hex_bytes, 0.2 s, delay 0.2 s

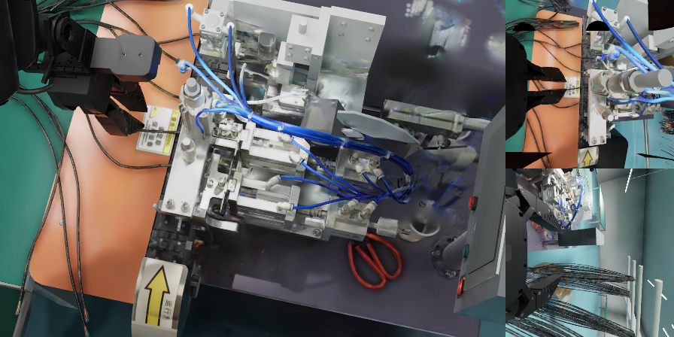R 295 891 -31, 33 25 91, 94 0 -33, 108. L -163 1076 390, 28 96 1, -17 6 -98, 17. Camera 1114, 0 96 28, 100 0 0

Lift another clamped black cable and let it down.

8008008008008008000007C26C88377868239D0C65
